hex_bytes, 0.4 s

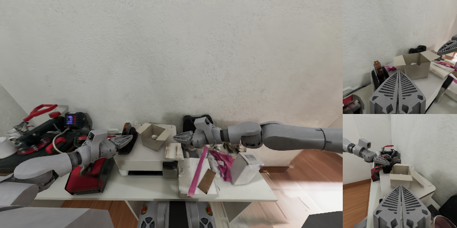R 20 424 412, -81 45 38, 42 -2 91, 0. L -238 433 427, 47 37 80, 84 9 -54, 0. Base. Camera 703, 0 54 84, 100 1 0

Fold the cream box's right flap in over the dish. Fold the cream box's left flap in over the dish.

7A97CA8497B38A284FFFF7D584B89080386C756FFF800800800
